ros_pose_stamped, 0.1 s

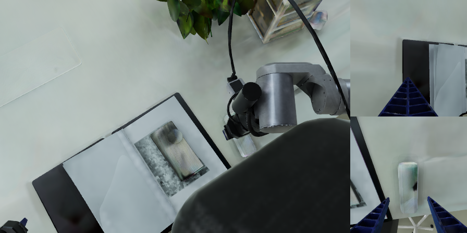R 224 -237 66, 10 -1 -100, -16 -99 0, 74. L 320 346 111, 43 -29 -86, 3 -94 34, 0. Camera 151 29 896, 24 -15 -96, -54 -84 0
right_pose: {position: {x: 0.2237, y: -0.2374, z: 0.0659}, orientation: {x: 0.996, y: -0.081, z: 0.049, w: 0.002}}
right_gripper: {position: 0.0740}
left_pose: {position: {x: 0.3203, y: 0.3458, z: 0.1114}, orientation: {x: 0.962, y: 0.054, z: 0.214, w: 0.163}}
left_gripper: {position: 0.0000}

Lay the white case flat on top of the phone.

right_pose: {position: {x: 0.2234, y: -0.2372, z: 0.0318}, orientation: {x: 0.996, y: -0.082, z: 0.042, w: 0.003}}
right_gripper: {position: 0.0716}
left_pose: {position: {x: 0.3202, y: 0.3458, z: 0.1112}, orientation: {x: 0.962, y: 0.054, z: 0.214, w: 0.162}}
